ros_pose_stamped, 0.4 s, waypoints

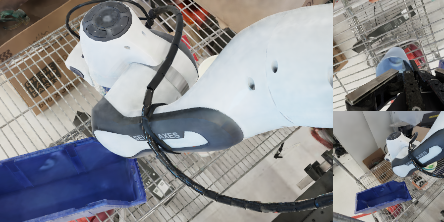R 697 181 93, 9 -2 -100, -93 36 -9, 5. Camera 340 332 864, 35 -26 -90, -60 -80 0
pose: {position: {x: 0.6974, y: 0.1806, z: 0.0927}, orientation: {x: -0.564, y: 0.824, z: -0.035, w: 0.032}}
gripper: {position: 0.0052}

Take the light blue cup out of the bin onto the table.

pose: {position: {x: 0.7074, y: 0.1773, z: 0.0662}, orientation: {x: -0.565, y: 0.824, z: -0.040, w: 0.029}}
gripper: {position: 0.0000}
